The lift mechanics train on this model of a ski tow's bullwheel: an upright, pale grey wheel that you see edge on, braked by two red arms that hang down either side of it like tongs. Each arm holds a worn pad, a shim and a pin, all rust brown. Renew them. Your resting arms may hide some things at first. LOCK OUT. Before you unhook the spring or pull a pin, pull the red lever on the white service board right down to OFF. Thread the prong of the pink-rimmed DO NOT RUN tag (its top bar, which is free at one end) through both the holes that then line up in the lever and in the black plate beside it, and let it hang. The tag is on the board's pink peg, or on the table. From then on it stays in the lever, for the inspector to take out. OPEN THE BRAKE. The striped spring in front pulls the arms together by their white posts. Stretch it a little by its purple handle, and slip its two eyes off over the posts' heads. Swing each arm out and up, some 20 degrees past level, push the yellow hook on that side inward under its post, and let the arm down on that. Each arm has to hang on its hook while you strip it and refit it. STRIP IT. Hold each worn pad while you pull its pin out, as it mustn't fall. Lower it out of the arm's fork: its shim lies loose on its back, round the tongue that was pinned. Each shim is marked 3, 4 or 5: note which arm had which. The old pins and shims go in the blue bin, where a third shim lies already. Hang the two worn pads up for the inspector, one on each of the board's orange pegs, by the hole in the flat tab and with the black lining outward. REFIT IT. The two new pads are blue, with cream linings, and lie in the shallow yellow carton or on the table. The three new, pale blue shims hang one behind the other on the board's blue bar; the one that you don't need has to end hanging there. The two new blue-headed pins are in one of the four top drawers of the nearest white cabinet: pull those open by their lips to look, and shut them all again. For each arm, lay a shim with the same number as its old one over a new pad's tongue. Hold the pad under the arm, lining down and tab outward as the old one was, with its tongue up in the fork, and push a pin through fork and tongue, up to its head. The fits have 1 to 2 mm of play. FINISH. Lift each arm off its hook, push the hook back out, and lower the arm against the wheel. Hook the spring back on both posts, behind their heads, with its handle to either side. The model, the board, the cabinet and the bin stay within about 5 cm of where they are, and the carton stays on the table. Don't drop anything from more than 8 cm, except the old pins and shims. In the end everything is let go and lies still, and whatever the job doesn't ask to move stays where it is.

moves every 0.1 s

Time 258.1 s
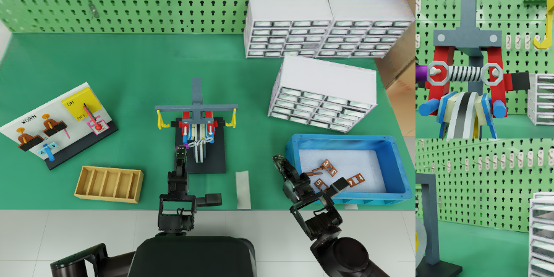C565 R551689319458513590505599488000e616656199 L478691326503500600500600500016e415691230

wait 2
L503499503500499500490
L504499505500497500490
L504499506501496500490
L504500504501497500490e517507490
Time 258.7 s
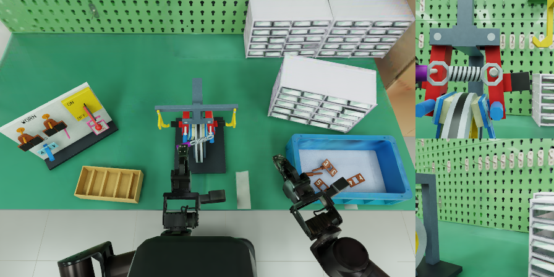C565 R551689319458513590505599488000e616656199 L479691328499499600500600501016e418692231

L502499505e513506488
L498504506
L498502507
L500501505500499499490
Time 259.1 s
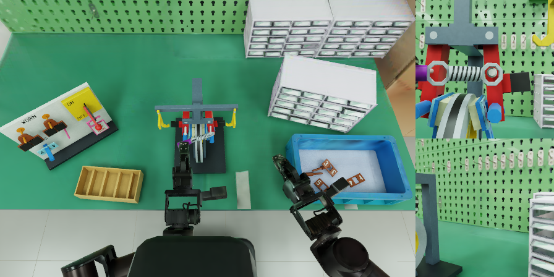C565 R551689319458513590505599488000e616656199 L480692330498499600500600501016e421694229

L500499506e506502497
L500499507
L498501504
hold
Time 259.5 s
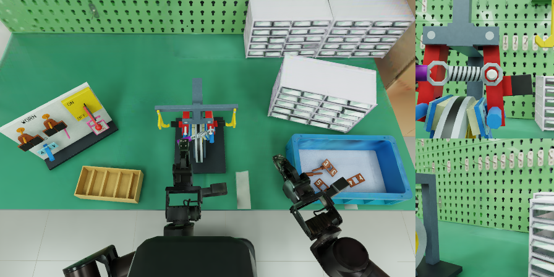C565 R551689319458513590505599488000e616656199 L479691332497499600501600501016e423694228

hold
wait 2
L497500500500501500490
L492500500500502500490
L488500500500502501490
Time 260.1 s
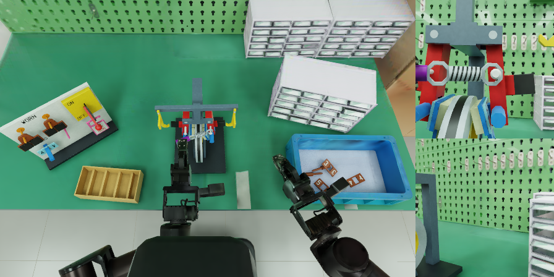C565 R551689319458513590505599488000e616656199 L478691332499499600501600501016e420693228

L487499500500502500490
L485500501500502500490
L484499501500502500490
L485499501
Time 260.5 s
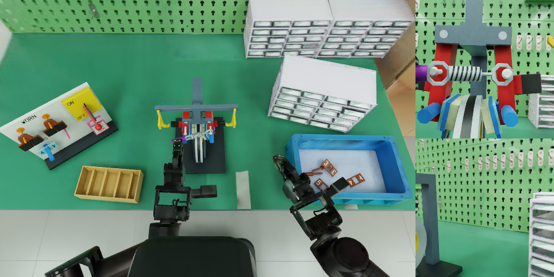C565 R551689319458513590505599488000e616656199 L474691332504500600501600500016e413692227

L486499501500500500490
L489499501
L492499501
L494499501
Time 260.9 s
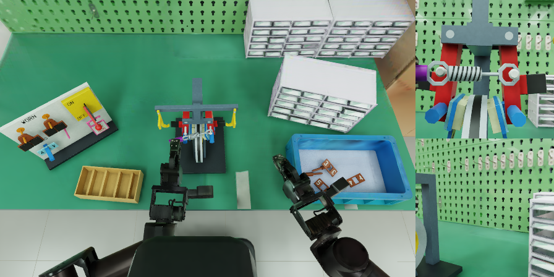C565 R551689319458513590505599488000e616656199 L473691332505500600501600500016e410691226

L494499501
L494499501
L494499501
L494499501
L494499501
L493499504500501501490
L492499506500504501490
L492499508500505500490
L493498509501505500490
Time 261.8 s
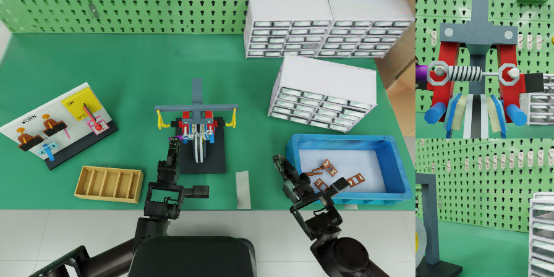C565 R551689319458513590505599488000e616656199 L472692334513500599501600500016e406689226

L494498509501506501490
L494498508501505501490
L494497508500505500490
L494498509500505500490
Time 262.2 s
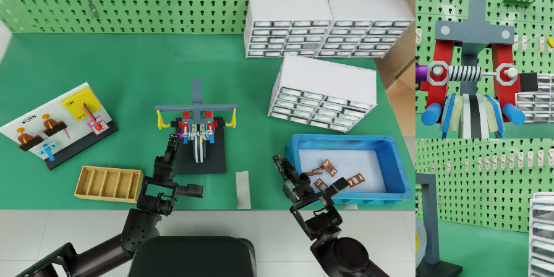C565 R551689319458513590505599488000e616656199 L472692337523500597502600499016e400686227

L493497509501505501490
L493497508501504501490
L493498507501503501490
L494498507501503501490
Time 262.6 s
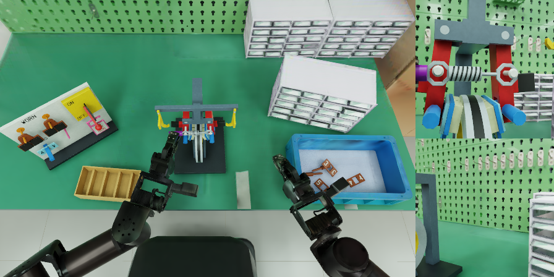C565 R551689319458513590505599488000e616656199 L472692339529500596502600499016e396683228

L495498506
L495498504
L495498503
L495498503
L495499503
L495499503
L495498503
L495498503
L498499503
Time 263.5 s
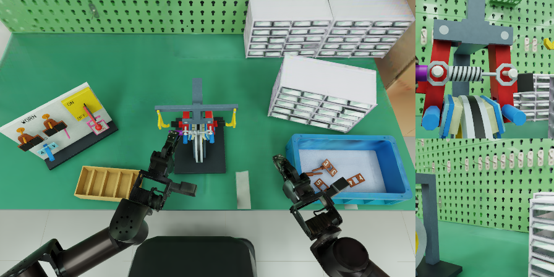C565 R551689319458513590505599488000e616656199 L472692339531500595501600500016e395682229

L501499504
L501499504500500500490
L501499504
L500499503
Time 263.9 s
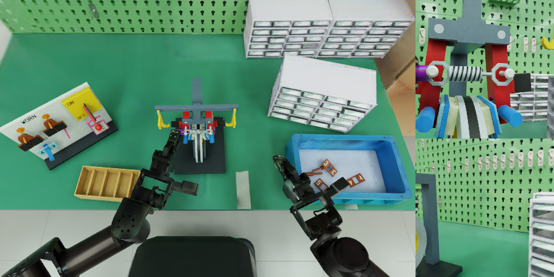C565 R551689319458513590505599488000e616656199 L473692340532500595501600499016e396683230

L499499502
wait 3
L500499501501500501519
L500499501501500501519
L500500500500500500515
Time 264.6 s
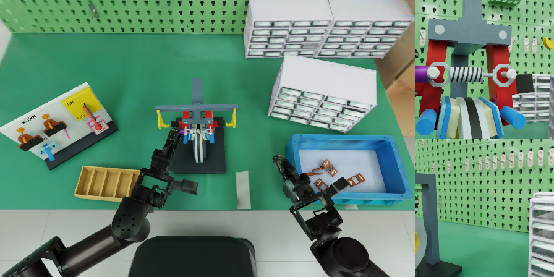C565 R551689319458513590505599488000e616656199 L473691341531499595501600500031e396683230

hold
hold
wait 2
L497500489
L493500478
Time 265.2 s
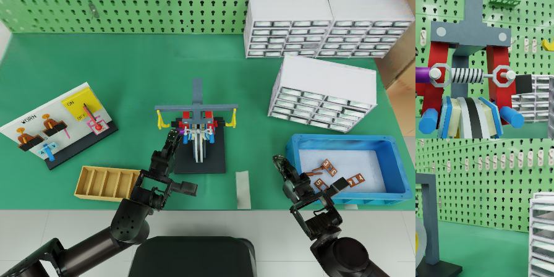C565 R551689319458513590505599488000e616656199 L472691338531499595501600500033e395682228

L490501471
L490502468
L493502475
L496502483
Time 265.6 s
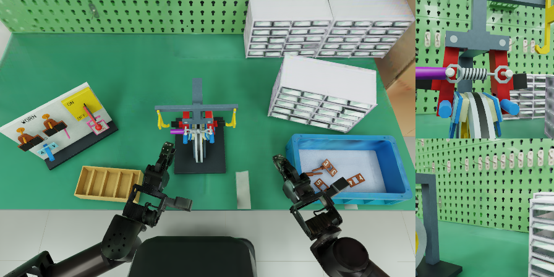C565 R551689319458513590505599488000e616656199 L469691328531500595501600500033e390680222

L498500492
L499500497
hold
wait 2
R500500500500500500540
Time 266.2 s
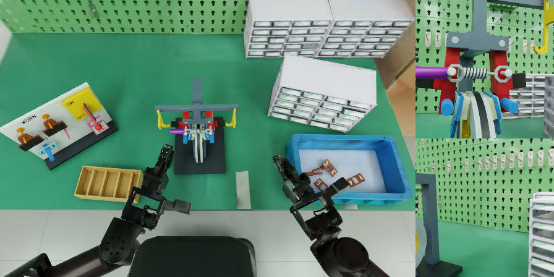C565 R551689319458513590505599488000e616656199 L468691326532500595501600500033e389679220

R500500500500500500540
R500500500500500500530
R500500500500500500511
hold
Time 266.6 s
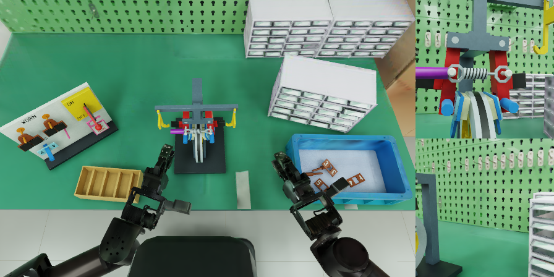C565 R551689319458513590505599488038e616656199 L468691326532500595501600500033e389679220

hold
hold
hold
hold
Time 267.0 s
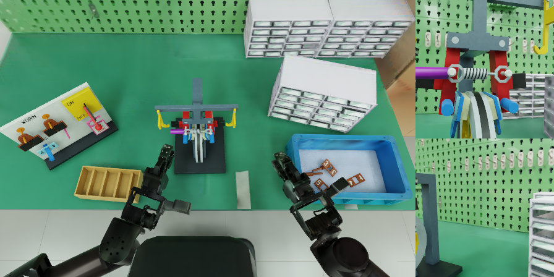C565 R551689319458513590505599488039e616656199 L468691326532500595501600500033e389679220

hold
hold
hold
hold
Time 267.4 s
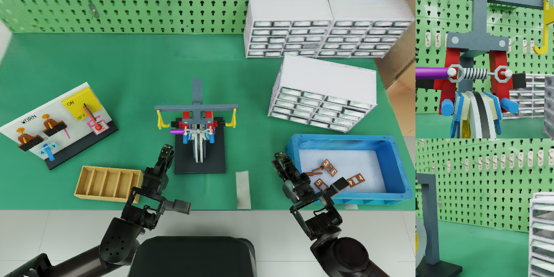C565 R551689319458513590505599488039e616656199 L468691326532500595501600500033e389679220

hold
hold
hold
hold
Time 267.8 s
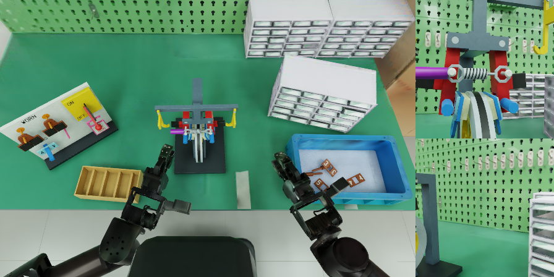C565 R551689319458513590505599488039e616656199 L468691326532500595501600500033e389679220

done
